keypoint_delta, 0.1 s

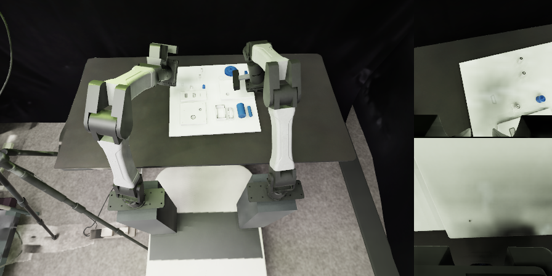R 272 804 654, 28 96 -1, 2 1 100, 18. L -159 746 654, 14 70 70, 98 0 -20, 30. Camera 830, -1 89 46, 100 1 0

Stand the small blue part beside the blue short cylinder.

R496506499505499515504499487 L500500500496500500504500499
